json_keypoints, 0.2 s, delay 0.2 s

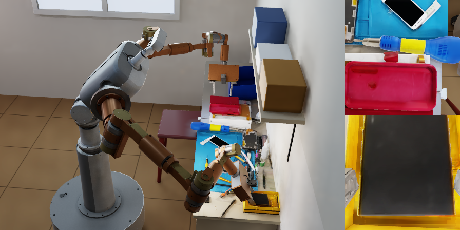R 821 -332 53, 56 3 -83, 3 -100 -1, 66. L 681 239 223, 1 -44 -90, -100 -2 0, 79. Base. Camera 604 -1597 1325, -8 82 -56, 99 10 0
{"right": {"points": [754.2, -335.4, 152.9, 819.9, -289.3, 53.9, 822.3, -375.2, 52.8]}, "left": {"points": [679.9, 291.8, 330.5, 631.3, 238.1, 222.8, 730.3, 239.9, 222.7]}, "base": [0.0, 0.0, 0.000]}

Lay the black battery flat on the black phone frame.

{"right": {"points": [754.3, -337.8, 159.9, 820.0, -296.1, 60.5, 821.9, -374.4, 59.8]}, "left": {"points": [679.8, 291.7, 330.5, 631.9, 238.0, 222.8, 729.7, 239.9, 222.8]}}
